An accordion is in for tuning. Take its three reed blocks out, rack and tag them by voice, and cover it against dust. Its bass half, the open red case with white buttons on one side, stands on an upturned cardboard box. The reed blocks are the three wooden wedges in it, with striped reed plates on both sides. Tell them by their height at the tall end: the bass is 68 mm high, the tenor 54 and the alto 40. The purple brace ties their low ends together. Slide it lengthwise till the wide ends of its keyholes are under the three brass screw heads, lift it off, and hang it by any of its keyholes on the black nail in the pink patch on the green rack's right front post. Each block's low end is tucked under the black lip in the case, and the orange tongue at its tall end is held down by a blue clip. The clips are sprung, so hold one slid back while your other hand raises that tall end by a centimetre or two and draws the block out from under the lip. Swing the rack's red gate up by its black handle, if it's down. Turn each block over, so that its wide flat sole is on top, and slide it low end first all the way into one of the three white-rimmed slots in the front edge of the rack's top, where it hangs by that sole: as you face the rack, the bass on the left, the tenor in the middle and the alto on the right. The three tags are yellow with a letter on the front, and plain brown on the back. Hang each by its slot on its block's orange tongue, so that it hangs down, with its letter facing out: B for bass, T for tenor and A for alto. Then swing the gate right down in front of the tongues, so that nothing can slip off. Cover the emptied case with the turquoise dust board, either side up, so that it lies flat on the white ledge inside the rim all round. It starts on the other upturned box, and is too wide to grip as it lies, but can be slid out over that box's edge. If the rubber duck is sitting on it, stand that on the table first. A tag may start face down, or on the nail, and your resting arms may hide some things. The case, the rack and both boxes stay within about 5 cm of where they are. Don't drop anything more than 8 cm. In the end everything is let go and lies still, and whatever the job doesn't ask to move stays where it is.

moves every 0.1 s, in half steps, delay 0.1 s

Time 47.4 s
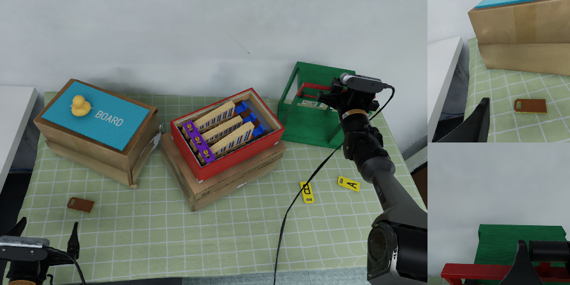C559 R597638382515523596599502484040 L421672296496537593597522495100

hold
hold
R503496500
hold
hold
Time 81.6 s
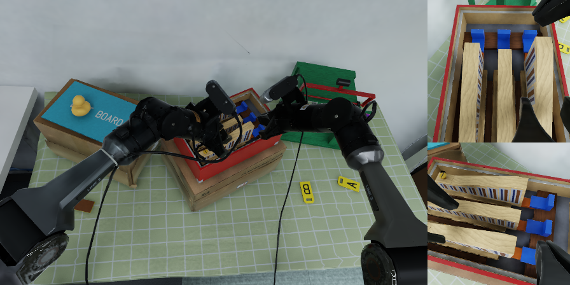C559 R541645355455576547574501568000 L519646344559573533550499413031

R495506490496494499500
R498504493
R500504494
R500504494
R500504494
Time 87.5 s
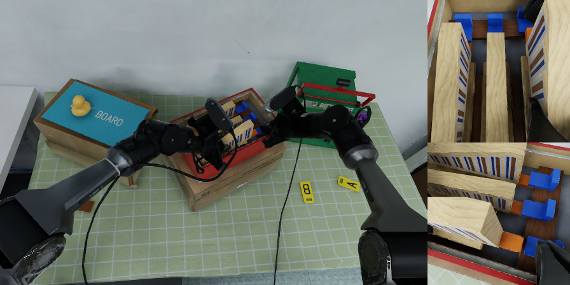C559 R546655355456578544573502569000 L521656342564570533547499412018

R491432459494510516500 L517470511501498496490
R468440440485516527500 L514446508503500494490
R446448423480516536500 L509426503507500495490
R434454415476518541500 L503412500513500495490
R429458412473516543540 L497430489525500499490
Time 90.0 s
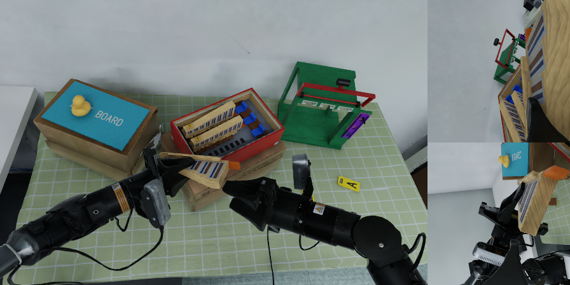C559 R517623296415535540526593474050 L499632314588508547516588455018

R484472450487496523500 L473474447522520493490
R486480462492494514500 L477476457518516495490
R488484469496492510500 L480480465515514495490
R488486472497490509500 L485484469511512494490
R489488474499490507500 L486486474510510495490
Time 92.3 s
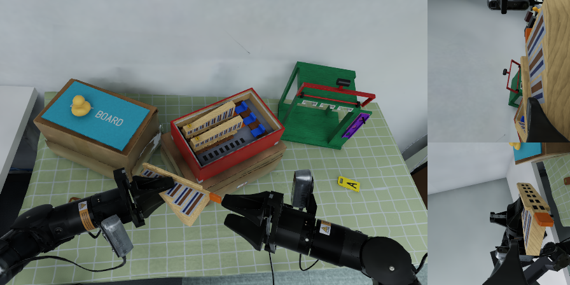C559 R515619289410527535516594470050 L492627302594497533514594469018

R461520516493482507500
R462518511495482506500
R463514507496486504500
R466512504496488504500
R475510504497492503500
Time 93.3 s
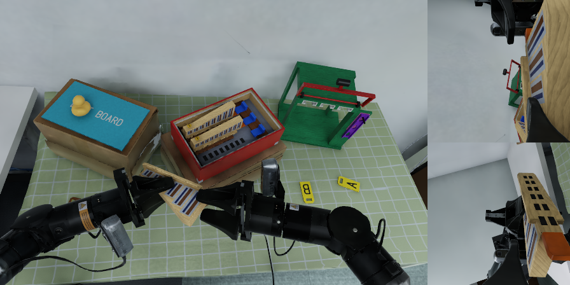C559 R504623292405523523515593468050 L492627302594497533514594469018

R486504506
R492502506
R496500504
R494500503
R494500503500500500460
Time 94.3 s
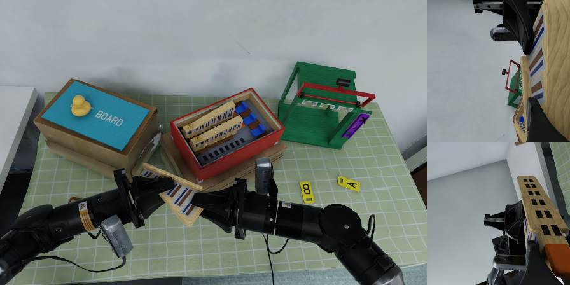C559 R502624293406523523515593467018 L492627302594498533513594469018

hold
hold
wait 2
L499498501501500499529
L500498500501500499529
L500498500500500500521
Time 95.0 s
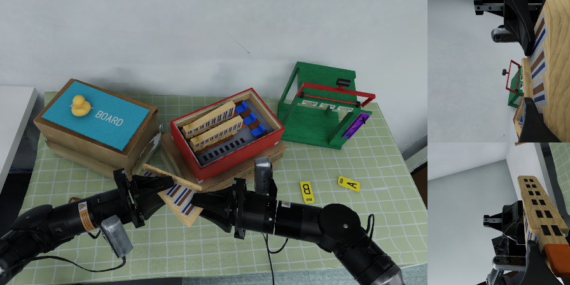C559 R502625294406524523516593467018 L492627301594497533514594469034

R503496500
R501496499
R501496499 L500504503
L500504503
R518502525501502499490
R534508548503506497490
R533508550504506498490
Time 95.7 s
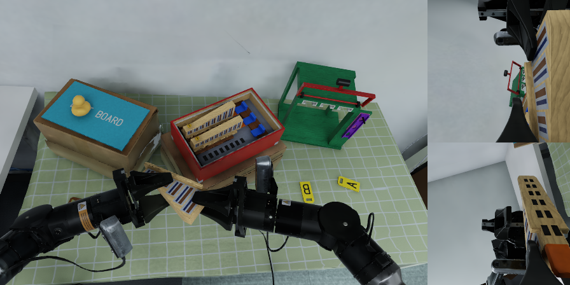C559 R504625297406524525515593466018 L492626301594496533514594469046

R539506552510514493490
R547502558517522488490
R537500545514520491490
R544500549518524487490
R550500552522530482490
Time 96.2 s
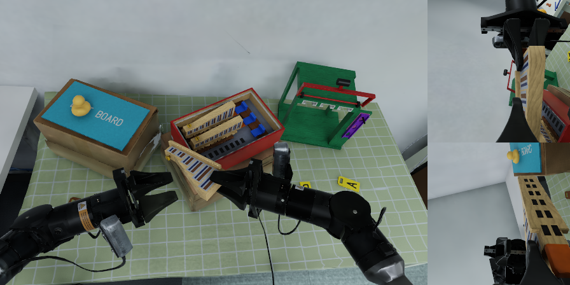C559 R511627307411527536516594470018 L492627302594497533514594469046

R560500556523534481490 L518508525490492502500
R563500556525536479490 L533514550480482504500
R547500541518526484490 L531514546480484504500
R552504538516526482490 L532518557476478505500
R562508541519530479490 L536518564473474505500
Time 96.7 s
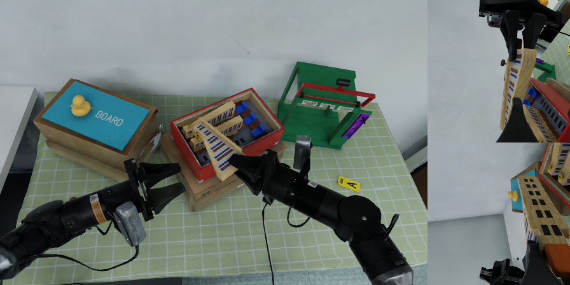C559 R521626316424530557522595479018 L496629309591503541515591461046

R574510547520534475490 L541516571470470505500
R580514546520536472490 L540518575466468507500
R581518542519536471490 L537518569465470506484
R584520539520536470490 L534516564463472504484
R585524535520534467490 L532516557462474506492
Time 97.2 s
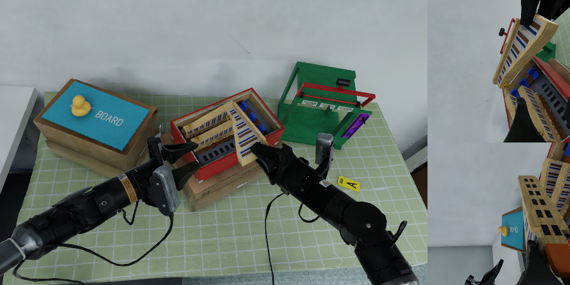C559 R535628325444532577533593486018 L504631324579517558522581446031

R586526531517534464490 L532516551462474506500
R582530527517532461490 L530516544459476503500
R579532524515530460490 L528518540458478502500
R574538520514526458490 L527520536458480502500
R571540517514524458490 L525520532456482500500
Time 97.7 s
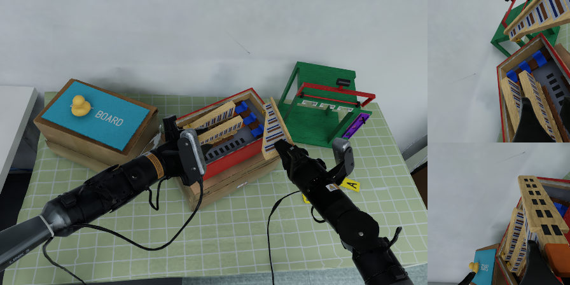C559 R549634330467534588550585486018 L508633334568534565531567433031

R566544514511520456490 L524522530456484500500
R561546513511518453490 L524522527456486500500
R554550512508514450490 L519524526455488499500
R551552512508512450490 L517524526455490499500
R546554510507508449490 L515526528455492496500
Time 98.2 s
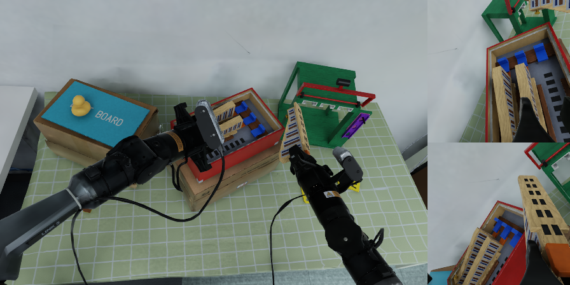C559 R562645332491535593572567482018 L513636342560555558542541419031

R541552508507506449490 L515526525455492496500
R537548507507502449490 L511528526455496496500
R534546507505500447490 L510530528455496496500
R533544509506500446490 L505532530454498493500
R533542509506500446490 L503534530454500493500
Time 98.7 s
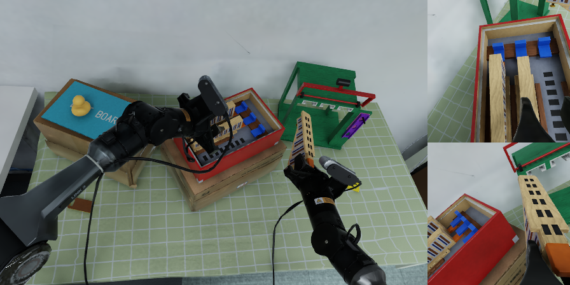C559 R569657333505536593590540481018 L514642349559569542549511413031

R533538511508498447490 L501524517470502494500
R532534513509496449490 L502514504486504498500
R529526519510494454490 L506504497
R528518520510494460490 L508500497
R519510518509496470490 L508500497
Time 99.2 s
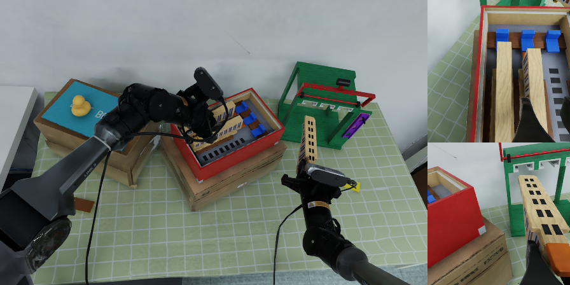C559 R576666336514531594598510482018 L513645352560573534550499413031

R511502518506496481490 L507502495
R506498520505496488490 L506502497
R504494520505498494490 L506500497
R504488523507498495490 L504502498
R502486524508498497490
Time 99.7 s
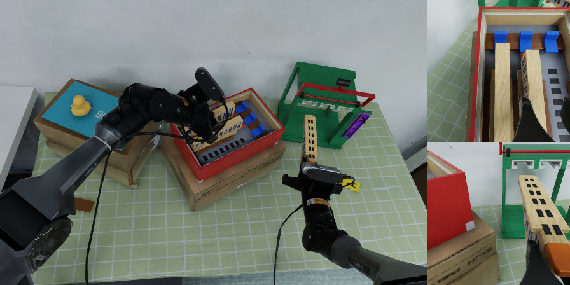C559 R578668339515530594599502483018 L513645352560573533549499413031

R502486524508498497490
R502486521507498498490
R502486515507498498490
R500486511507498498490
R499488507506498500490
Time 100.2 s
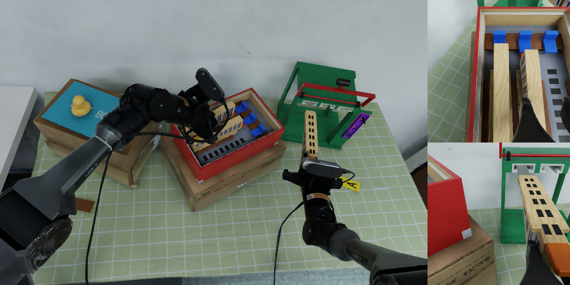C559 R578668342515529594599501484018 L514645352560573533549499413031

R499488507506498500490
R499488507506498500490
R497488506506498500490
R499490504
R500494503
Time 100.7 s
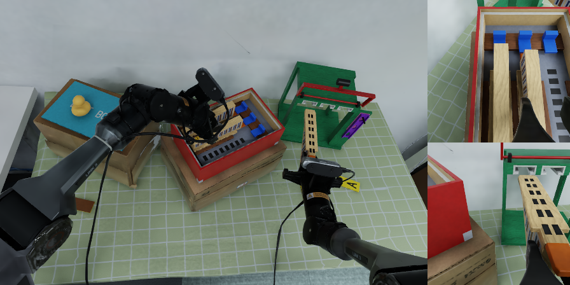C559 R578667342515529595599501484018 L514645352560573533549499413031

R501496501
hold
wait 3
R500500506
R500500511
R501502514
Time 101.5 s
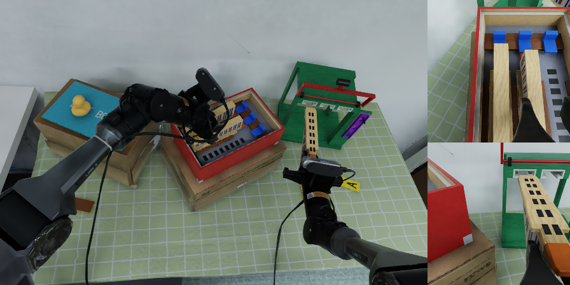C559 R578666343515527595599501484018 L514645352560573533549499413031

R499502516
R501504517500502500490
R501502517
R500500511
R500500506
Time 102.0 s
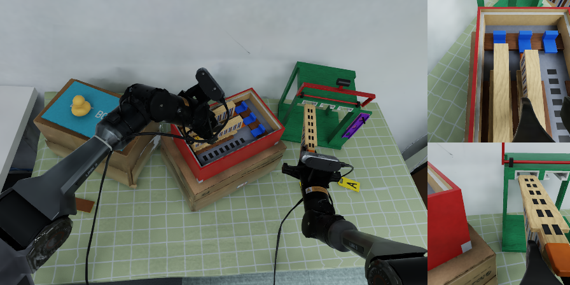C559 R578667347515527595599501484018 L514645352560573533549499413031

hold
hold
hold
hold
R502500504
R502500510
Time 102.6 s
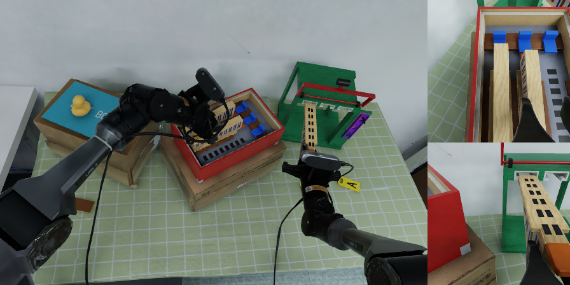C559 R578667347516527595599501484018 L514645352560573533549499413031

R501500514
R501500517
R500502511
R500502506
hold
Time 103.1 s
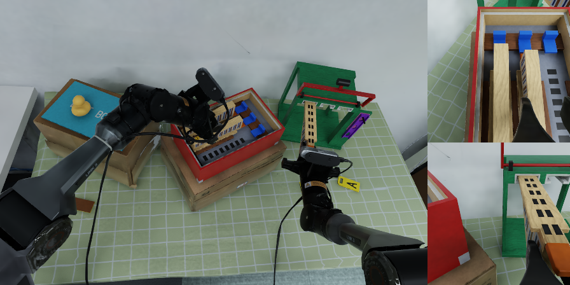C559 R578667350516526595599502483018 L514645352560573533549499413031

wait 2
R507502528
R514502559499496499490
R512502555
R512504558
R511504565499496501490
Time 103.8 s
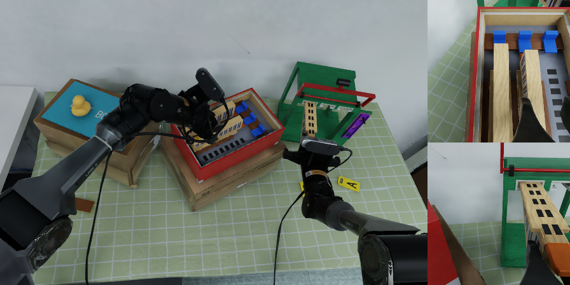C559 R580667358515526595599500485018 L514645352560573533549499413031

R511504573
R511504576
R508504570
R508504565
R505506551
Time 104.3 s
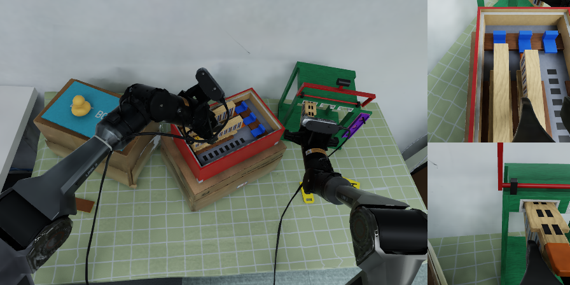C559 R583667375514526596599501486018 L514645352560573533549499413031

R506506541
R504506534
R503506530
R501508517
R499506507
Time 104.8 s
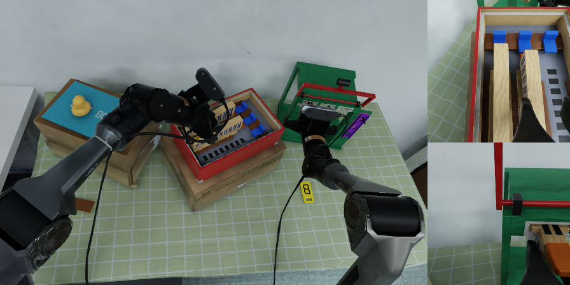C559 R584667382514526596599501486018 L514645352560573533549499413031

R499508501497498500517
R499508501497498500517
R499506501497498500511
R500510497
R500510497
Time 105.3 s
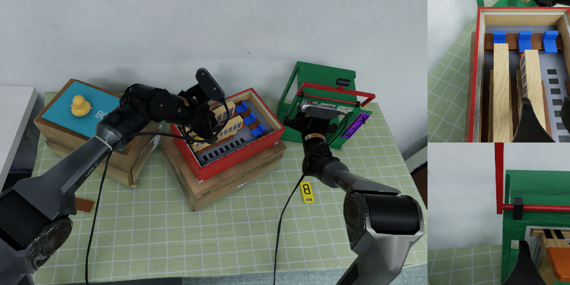C559 R584667383513525596599501486033 L514645352560573533549499413031

R500510497
R503508467
R505504439
R504502446
R505480442500498497500
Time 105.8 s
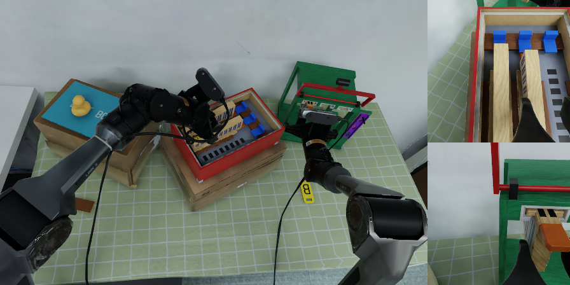C559 R584669376513529595599501487033 L514645352560573533549499413031

R506464435498498496500
R505468442498498496500
R473456450486490492467
R443442455475482488467
R422438466467474486482
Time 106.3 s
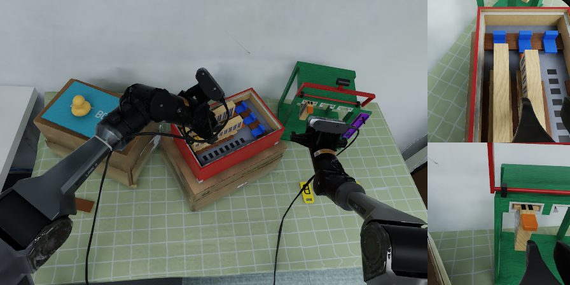C559 R582661366510534594600497491000 L514645352560573533549499413031

R413440479467470486500
R413450493467468489500
R412460501467466491500
R412468506470464494500
R411474508472460495500
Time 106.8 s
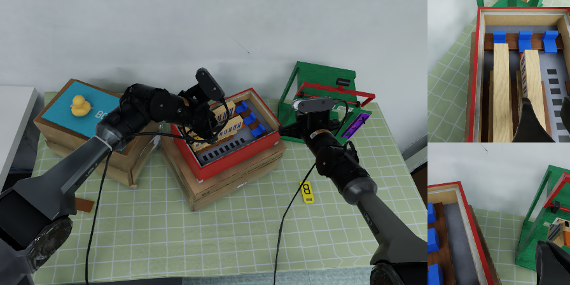C559 R566649366494554584598489515000 L514645352560573533549499413031

R411486508473460497500
R412494506473458497500
R415498500473458497500
R416500496474458498500
R439502492483470501500
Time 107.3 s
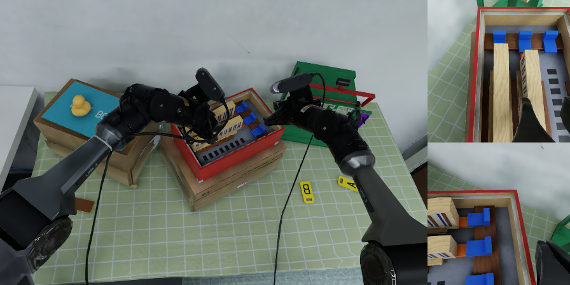C559 R550647368474568568590491543000 L514645352560573533549499413031

R446502488486472501500
R448502485486472501500
R448500485486472501500
R460498487490480502500
R464498486492482503500
